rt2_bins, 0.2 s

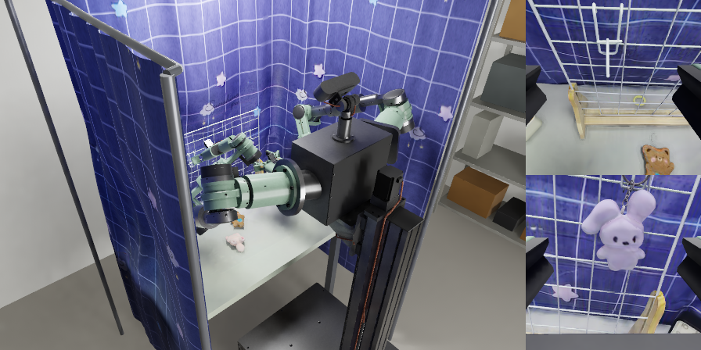R 515 -138 305, 100 -3 -8, -1 -99 17, 75. L 528 152 409, 79 -3 -61, -1 -100 2, 74. Camera -684 852 1265, 63 -53 -56, -65 -76 0

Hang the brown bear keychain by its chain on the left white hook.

0 120 127 134 128 128 128 0 128 128 128 128 128 128 0
